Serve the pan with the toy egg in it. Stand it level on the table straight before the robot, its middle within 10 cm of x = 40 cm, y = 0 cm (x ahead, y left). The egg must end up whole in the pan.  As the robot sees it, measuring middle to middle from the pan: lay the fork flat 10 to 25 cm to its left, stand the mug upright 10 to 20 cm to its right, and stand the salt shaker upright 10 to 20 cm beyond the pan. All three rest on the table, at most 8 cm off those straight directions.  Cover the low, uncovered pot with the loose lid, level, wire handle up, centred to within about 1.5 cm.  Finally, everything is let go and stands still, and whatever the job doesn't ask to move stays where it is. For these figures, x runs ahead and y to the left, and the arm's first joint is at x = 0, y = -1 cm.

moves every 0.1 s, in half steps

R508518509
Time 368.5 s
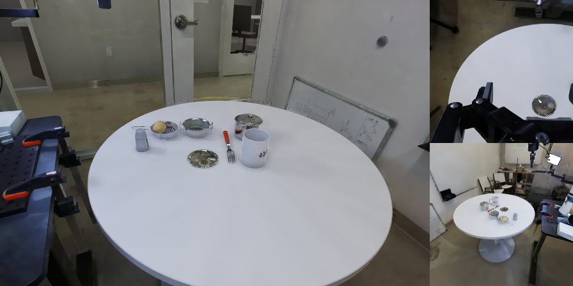C532 R458508365501597475448521583088e347419341

R517534517503502500500
R528558529506502500500
R537576539507504499500
R541584544508506501500
R542588548508508501500
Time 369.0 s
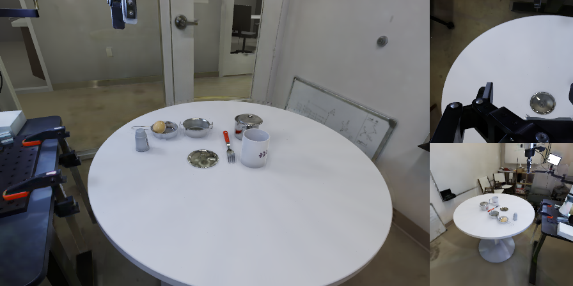C532 R462519369501597478448520583088e354418344

R542586551508508501500
R542586551508508501500
R531562542508508501500
R534562542508508501500
R539562545508508501500
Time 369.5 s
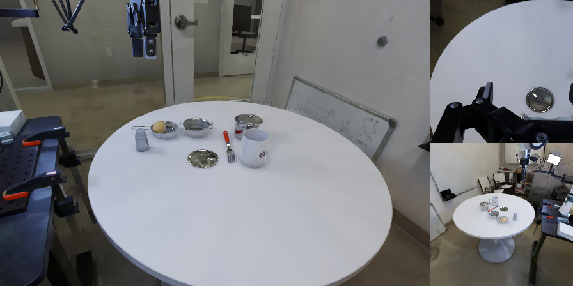C532 R468533375500598481450516585088e367417348

R545570551510508499500
R537556542507508499500
R540562542506508500500
R542564545508508501500
R547572551508508501500
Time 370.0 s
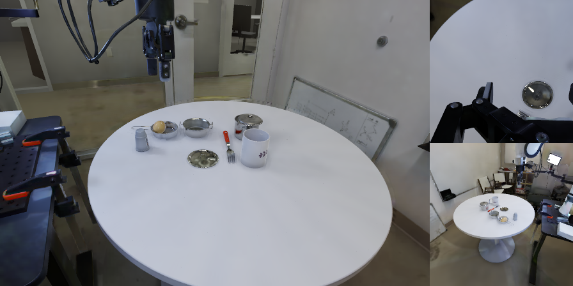C532 R473545381500599485452513587088e378418353

R538558544507508499500
R541562544506508500500
R542566548508508501500
R549574553508508501500
R541560544507508499500
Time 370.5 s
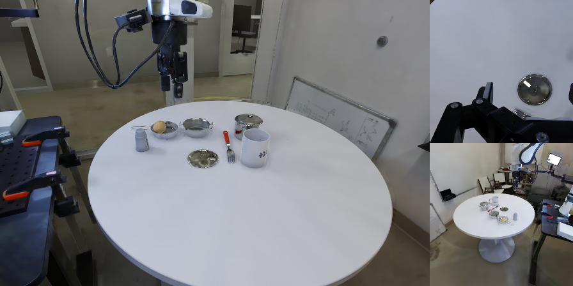C532 R479557387499599488454510588088e391421358

R542564545507508499500
R542568548507510499500
R546576553510510499500
R538560544507508499500
R541566544507508499500
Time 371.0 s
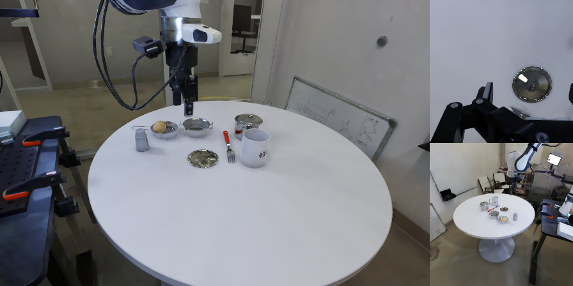C532 R484569392499600492456507590088e402427363

R545568546507510499500
R547576551509512498500
R541562544507510499500
R541566544507510499500
R541564544507512499500
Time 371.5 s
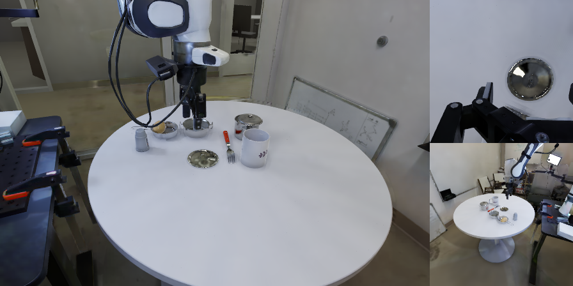C532 R489581398499600495460504591088e413435367

R541560544507512499500
R538556541507510499500
R532544533506510498500
R528536529506508498500
R525530526504508499500
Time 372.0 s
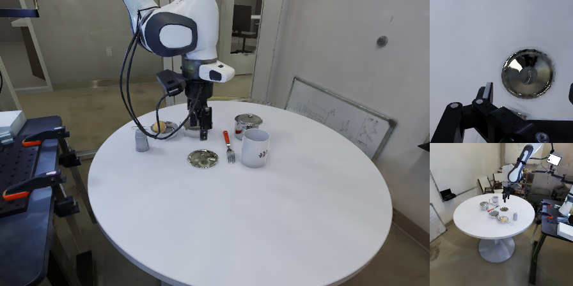C532 R493590402499600497463502593088e420442370

R522524526504508499500
R521522524504508499500
R520520523506508498500
R518520521506508498500
R517520520504506499500
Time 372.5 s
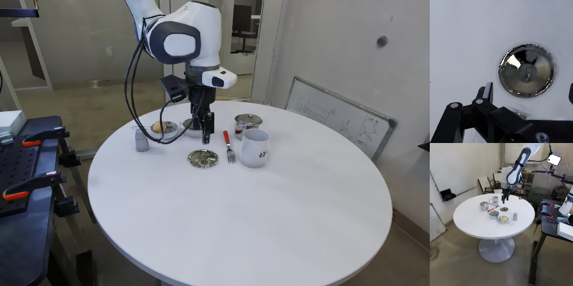C532 R495594404499600499465501594088e422445371

R516516518504506499500
R516510518504506499500
R513506515503506497500
R512502514503506497500
R509502513503504497500
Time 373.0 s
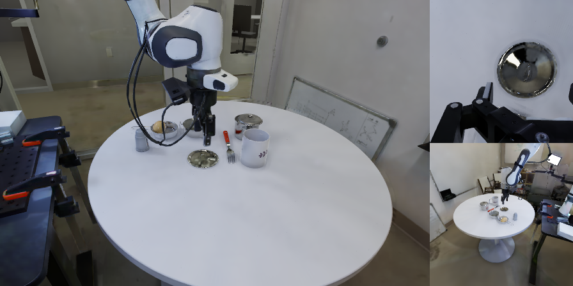C532 R496595405499600499465501594088e424446372

R509500513
R506502510
R504502507
R503502503
hold
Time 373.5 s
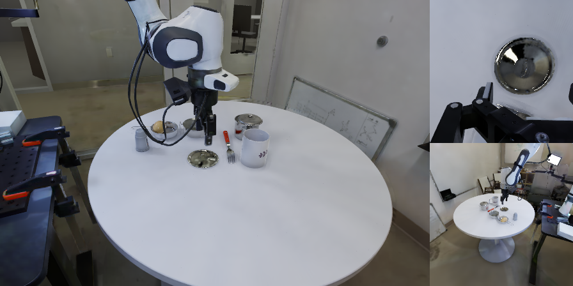C532 R497595406500600500467500594088e424447372

hold
hold
hold
R498514501500504500460
R496528501500506500460
R496546501498508501460
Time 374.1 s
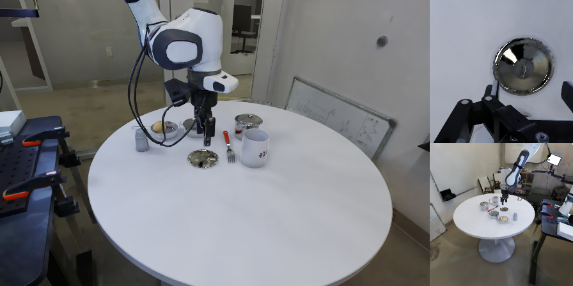C532 R497597407500600501469499595069e425448372

R497554500498510501460
R502554499500510500469
R505546496499506498479
R506538495499504498489
R506528495
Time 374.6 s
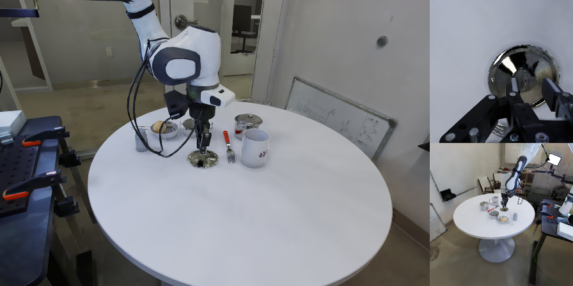C532 R496606407499600501473499596033e428453374

R506522495
R506516495
R506514495
R505516493
R505516493
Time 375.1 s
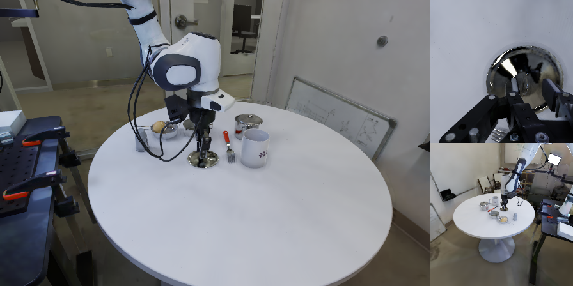C532 R496609407499600501473498596033e430456375

R505514493
R505508493
R505504493
R505500493
R505500493
R505500493
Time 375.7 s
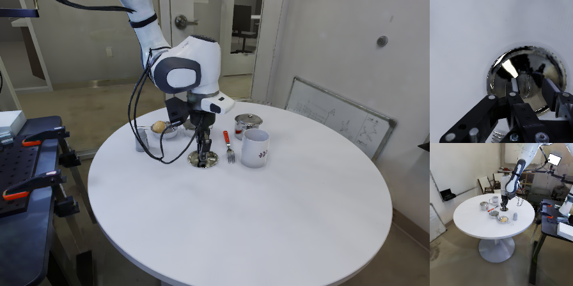C532 R496611407500600501473499596033e430457375

R503500495
R502500496
hold
hold
hold
hold
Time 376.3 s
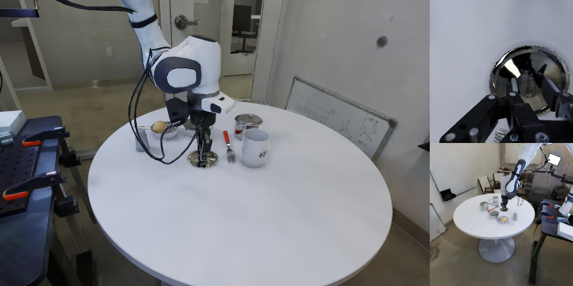C532 R496611407500600500473500596033e430457376

R500500500500502500466
R500500500500502500466
R500500500500500500470
R500498500500500500480
R500498500500500500490
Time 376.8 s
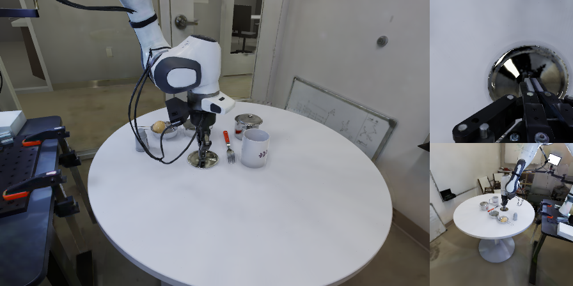C532 R496611407500600500474500597002e430457376

hold
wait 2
R500478500
R498456501
R496414514
R493376525
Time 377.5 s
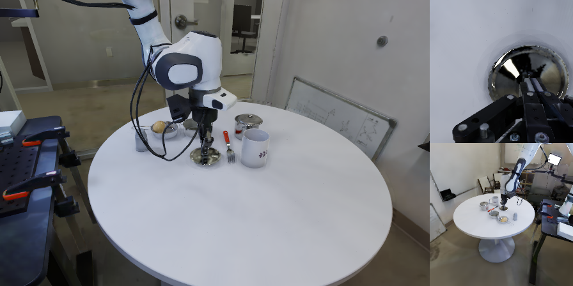C532 R499606408502600501474499597002e428455376

R481378545
R469392562497500505498
R461416571498500507498
R463448548498500507498
R468474552498502507498
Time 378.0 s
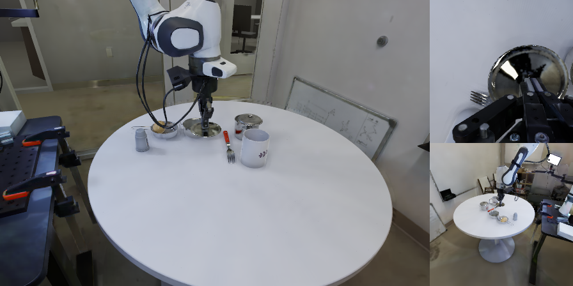C532 R497591421502600501474499596002e421447378

R475492551498502507498
R479498555498502507498
R483502557497500505498
R488504545497500505498
R491510535497500505498
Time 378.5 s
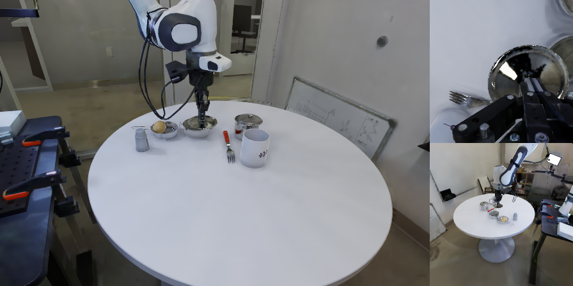C532 R494590431502600501474499597002e420448382

R495512525497500505498
R496512520497500505498
R496510517
R496508517
R495506515
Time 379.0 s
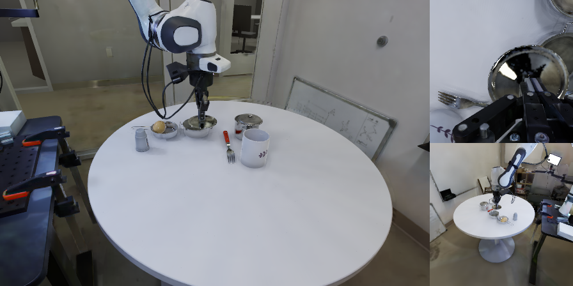C532 R494592436502600501474499597002e420450385

R495506515
R493506514
R494504508
R495502504
R496500498
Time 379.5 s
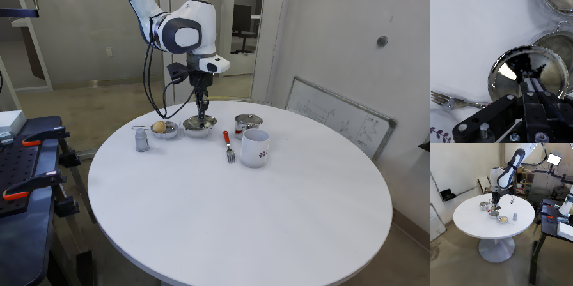C532 R494593438502600501474499597002e420451386

R495498497
R495498497
R495498497
R496498498
hold
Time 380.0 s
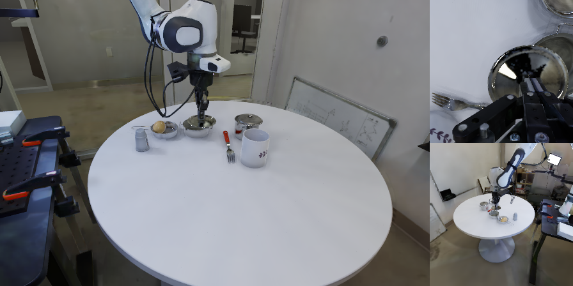C532 R493593438500600500474500597002e421452386

hold
hold
R502502496
R502502496
hold
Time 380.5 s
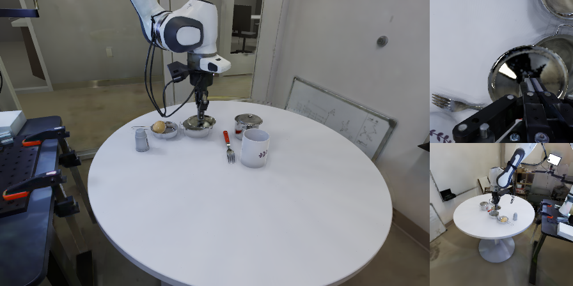C532 R493593438499600500474500597002e421452386

hold
hold
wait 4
R495496515
R488494529
R478500548
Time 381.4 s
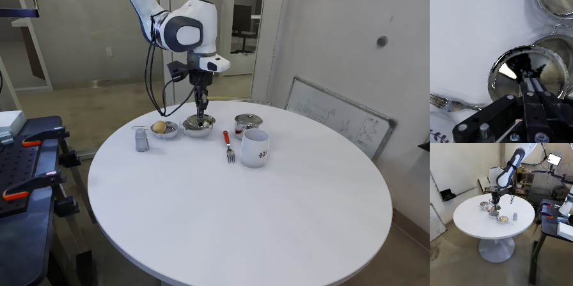C532 R492593440499600500474500597002e421452386

R472508556
R471514555
R479526540
R488530523
R498532513
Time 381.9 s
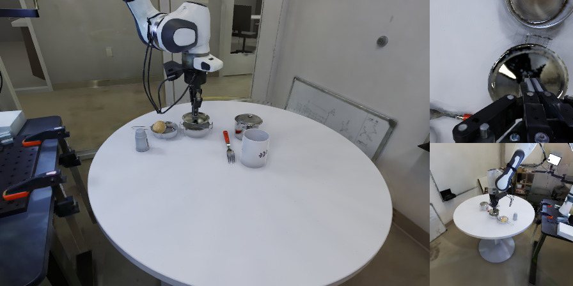C532 R487595448499600500474499597002e420454390

R504530507
R504524507
R504522507
R504520507
R504522507
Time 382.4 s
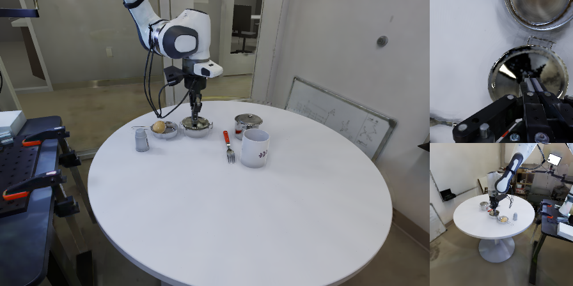C532 R487600448498600499474500597002e421457391

R507518508
R507514508
R507508508
R507504508
R507502508
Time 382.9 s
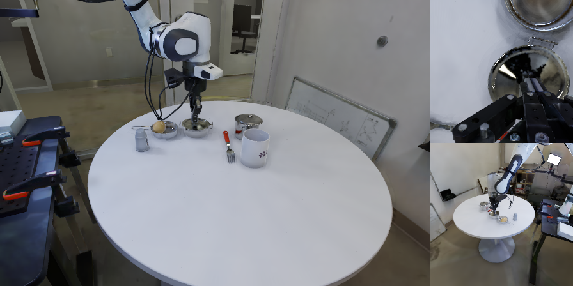C532 R487601448498600499474500597002e422458392

R507502508
R504502505
R503502500
R503502497
R502502496
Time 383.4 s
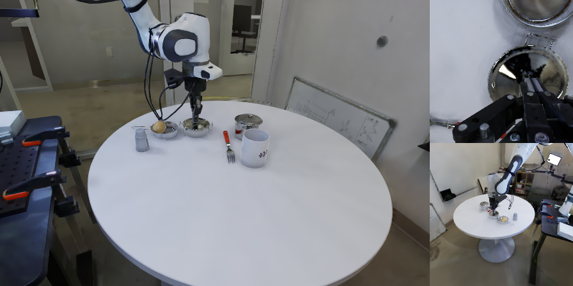C532 R488602449500600500474500597002e421459393

hold
hold
hold
hold
R499498498500502500540
R499498498500502500540
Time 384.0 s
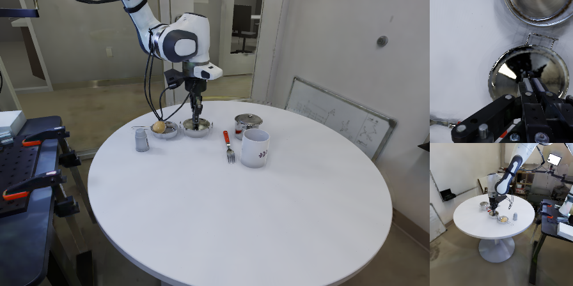C532 R488602449500600500474500597010e421459393

R499498498501500502540
R497496500501500502540
R497480500501500502540
R496464498501500502539
R474442483501498502529
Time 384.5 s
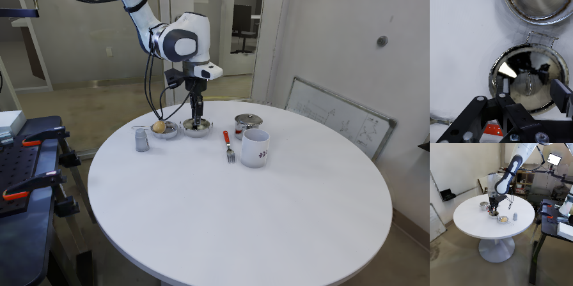C532 R488601449500600500475500597056e421457392

R450424467501496502520
R426426448500494503511
R411432437500494503500
R408444437501492502500
R404454435501490502500
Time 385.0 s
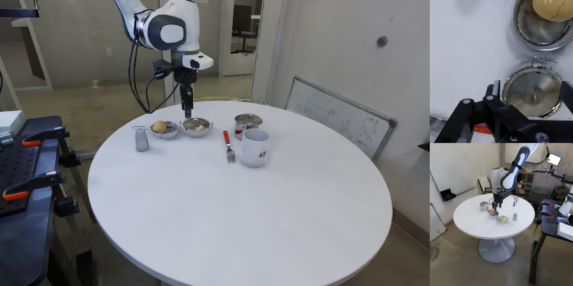C532 R479592442500600500474500597072e415447387

R404460435501488502500
R406464438501488502500
R406468438500486500500
R406470438502484499500
R411472440502484499500
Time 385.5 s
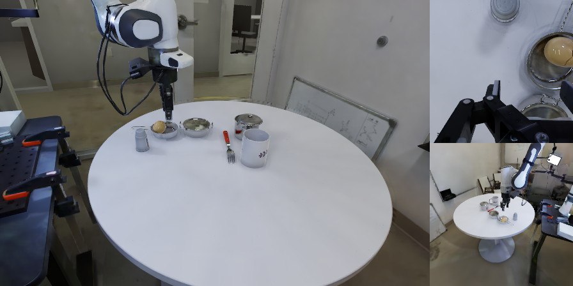C532 R464590431500600499470500596072e408437382

R415474442503482500500
R423474448501482502500
R434476454502484499500
R445478461502484499500
R455480470502486499500
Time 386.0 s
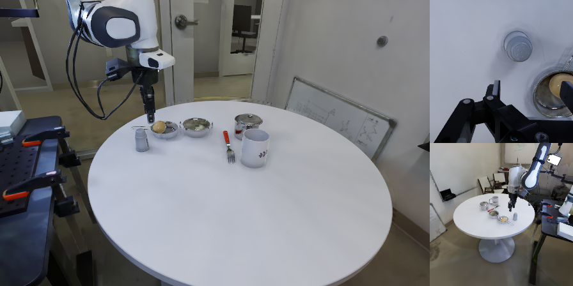C532 R452589423499600499465500594072e403432378

R463484476502488499500
R470486481502488499500
R474488483503488500500
R477488486501490502500
R480488486501490502500
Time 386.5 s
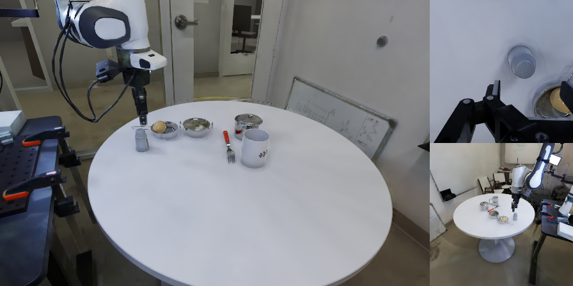C532 R448589420499600499462500593072e401430376

R481488487502490499500
R481488487502490499500
R485488489502492499500
R489488494502492499500
R495486497502492499500
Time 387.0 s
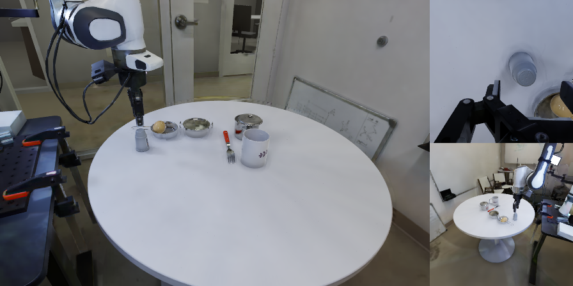C532 R446589418499600499461500592072e400430376

R496486498502492499500
R497486497502494499500
R497488497502494499500
R497488497
R497492497
R499496498
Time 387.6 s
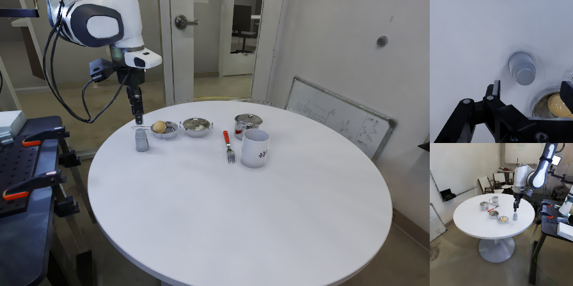C532 R445587418500600500459500591072e399429375

hold
hold
hold
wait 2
R501520502
R501538502
